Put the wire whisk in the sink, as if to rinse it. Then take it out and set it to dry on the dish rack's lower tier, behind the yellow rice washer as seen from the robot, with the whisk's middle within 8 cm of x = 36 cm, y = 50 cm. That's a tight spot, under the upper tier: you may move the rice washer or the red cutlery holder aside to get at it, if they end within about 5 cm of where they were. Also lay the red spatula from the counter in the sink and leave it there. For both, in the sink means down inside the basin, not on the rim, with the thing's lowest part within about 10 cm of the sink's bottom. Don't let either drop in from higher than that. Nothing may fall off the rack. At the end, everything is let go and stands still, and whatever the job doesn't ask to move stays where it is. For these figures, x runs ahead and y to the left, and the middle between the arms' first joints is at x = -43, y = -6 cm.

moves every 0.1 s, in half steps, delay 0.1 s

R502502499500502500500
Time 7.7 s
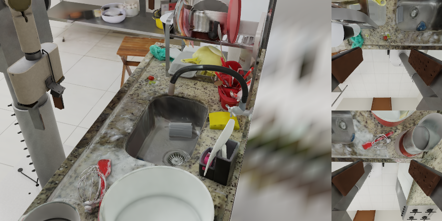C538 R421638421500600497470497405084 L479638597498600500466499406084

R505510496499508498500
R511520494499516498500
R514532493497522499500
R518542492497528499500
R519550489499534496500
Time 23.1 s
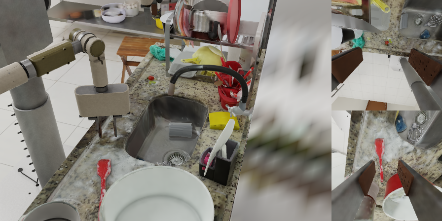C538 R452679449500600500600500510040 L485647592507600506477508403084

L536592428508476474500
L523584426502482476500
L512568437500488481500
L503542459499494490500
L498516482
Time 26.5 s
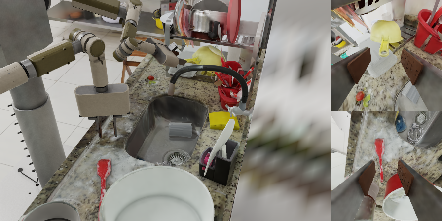C538 R452679449500600500600500510040 L516687583564553556553522418053

L515516520
L515514518
L515514518502500499495
L517516518
L518516515
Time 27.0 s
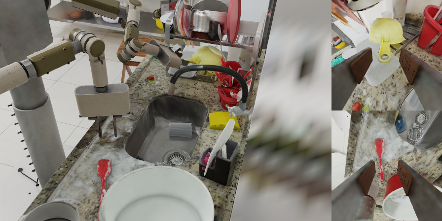C538 R452679449500600500600500510040 L520691587565553555552522418048

L518514515
L510508511500500500460
L502504506500500500460
L500500500500500500473
L499500498500502500473
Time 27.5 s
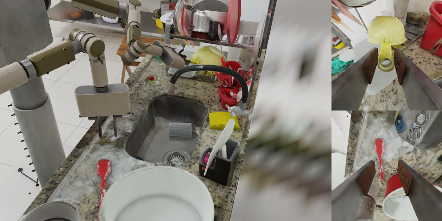C538 R452679449500600500600500510040 L523693590565552556552522418028

L500500500500502500473
L505496502503496501490
L510494503506492498490
L515502499508492497490
L517512500508492497490
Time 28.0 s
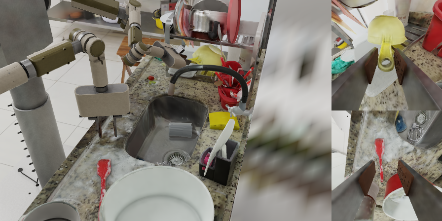C538 R452679449500600500600500510040 L524693591563551559555524420028

L515514501508490497490
L515514501508490497490
L513516500506492498490
L509516501504494499490
L504512499
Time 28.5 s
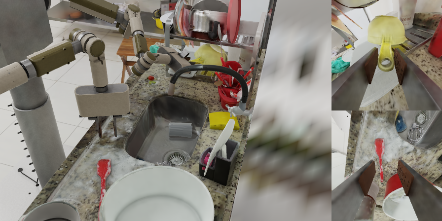C538 R452679449500600500600500510040 L529696591559545567562528427028

L502506499
L500502500500500500519
L500502500500500500519
L500502500500502500512
hold
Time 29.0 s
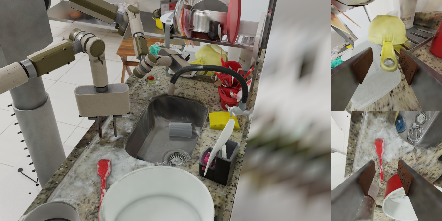C538 R452679449500600500600500510040 L529698591558545568563528428046

hold
hold
L482482479
L464464457
L468462450499512504500
L476466455499524509500
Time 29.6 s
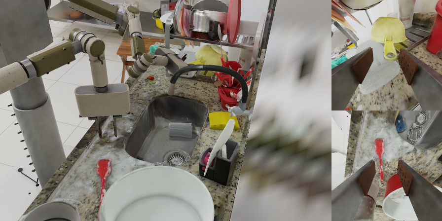C538 R452679449500600500600500510040 L524694586559545567561529427046

L488476470499532511500
L498484482500534513500
L502486487500534513500
L502486487500534513500
L500486487502534512506
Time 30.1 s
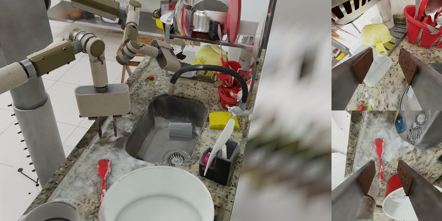C538 R452679449500600500600500510040 L522689579571553547533534412046

L500486487502534512506
L500486487500534513500
L500484487500534513500
L501484489501532515500
L501486489501532515500
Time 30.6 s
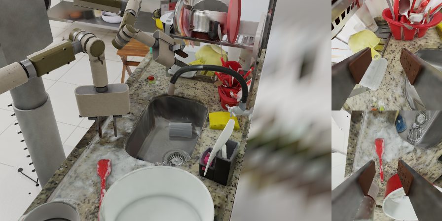C538 R452679449500600500600500510040 L522686574575562524499537407051

L502484487500534513500
L500484487500534513500
L501484489500532513506
L501484489500532513506
L501484489500534513500
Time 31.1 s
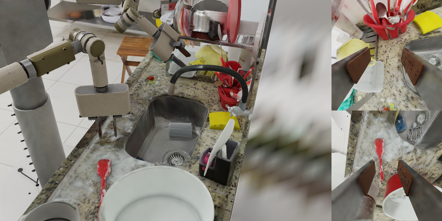C538 R452679449500600500600500510040 L521682569570572501465535413056

L500484487500534513500
L500484487500532513500
L500484487499532511500
L501484489499532511500
L501484489500532513500
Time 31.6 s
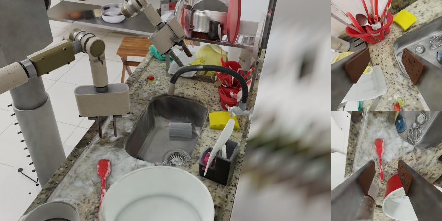C538 R452679449500600500600500510040 L520679564557579480434529430057

L502484487500532513506
L502484487500532513506
L499484485501534515500
L499484485501534515500
L500484487499528511500
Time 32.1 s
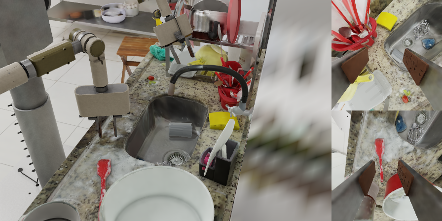C538 R452679449500600500600500510040 L520676561537586465413520456063

L500486487499524509500
L500494494499512504500
hold
hold
hold
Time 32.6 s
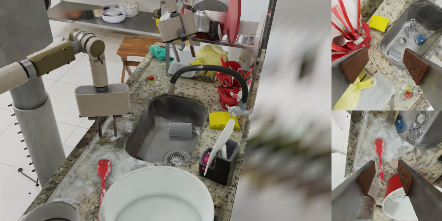C538 R452679449500600500600500510040 L520674559528588461407515468063

hold
L500512487499502503500
L504546456493508505500
L503592418487514506500
L495638387482518508500
L482674369478518510500
L465698364476516510500
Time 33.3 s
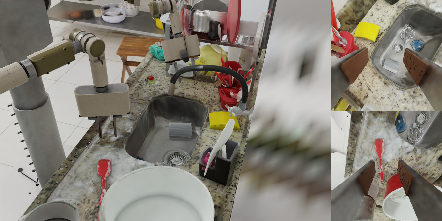C538 R452679449500600500600500510040 L521695539520583448403508477063

L446710368475512509500
L430708383477508506500
L419694401480504503500
L418664423484500501500
L429626446489500499500
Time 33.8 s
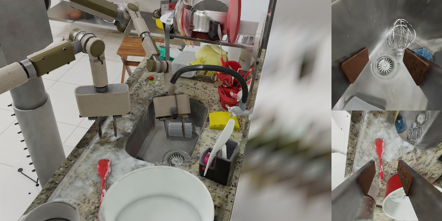C538 R452679449500600500600500510040 L507745509512570429401500483063

L454574471
L479528488
L495504498
hold
hold
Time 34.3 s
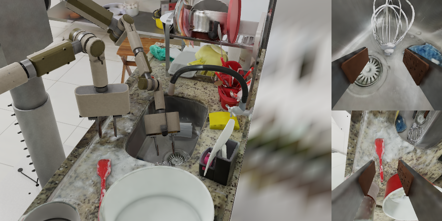C538 R452679449500600500600500510040 L498759504512568427401500484063

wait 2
L499510492
L499518485
L496520482498502501500
L496520482
L498520482
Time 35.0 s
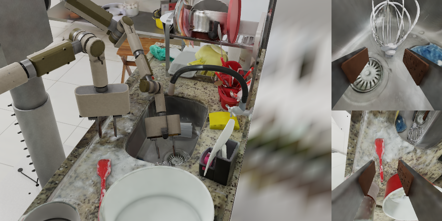C538 R452679449500600500600500510040 L499761501512567427401501484063

L497520480
L497518480
L498518477
L500516477
L500514477
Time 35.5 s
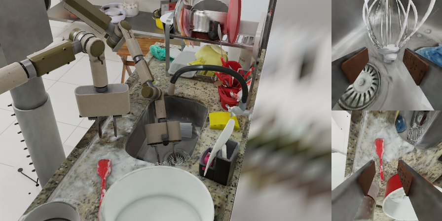C538 R452679449500600500600500510040 L499766496512567427401501484063

L499512484
L499508490
L501504496500502500460
L499500498500502500460
L499498498500500500460
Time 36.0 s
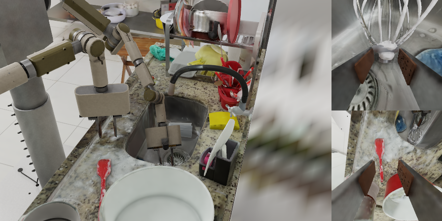C538 R452679449500600500600500510040 L499769494511567427401500485042

L499500498500500500460
L500500500500500500460
L500500500500500500460
L498470513
L499438528
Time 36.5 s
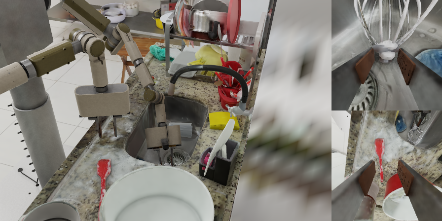C538 R452679449500600500600500510040 L498768494511567427401499485042

L502418548501494502490
L503408556501488504490
L503428558505480507490
L503448556506472513490
L500458555507468514490
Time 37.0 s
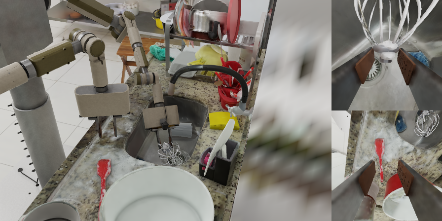C538 R452679449500600500600500510040 L498749506516570430404493472042

L502458554506468513490
L499458551506468513490
L499458551505468515490
L499458551505468513490
L501458551506468513490
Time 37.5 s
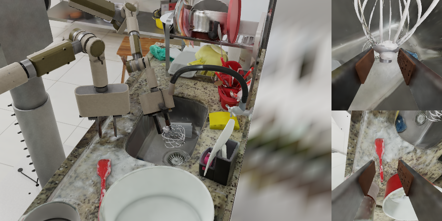C538 R452679449500600500600500510040 L497739520525577441420483443042

L500458549505468513490
L502456548505466513490
L506458549504466511490
L511458545503466508490
L515460543502464506490
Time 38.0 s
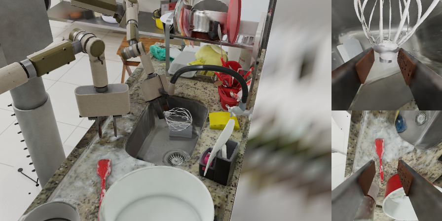C538 R452679449500600500600500510040 L498728533533583455445477420042

L516460539501464504490
L521462537500464500490
L527464535499464496490
L530466532498464494490
L531466529497464492490
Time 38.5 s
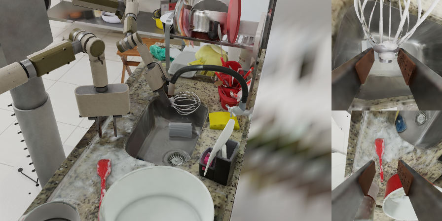C538 R452679449500600500600500510040 L504719544545583469477477405042

L534468526499466490490
L534470524498466488490
L533470522498464488490
L534470524499466490490
L533468522497466491490
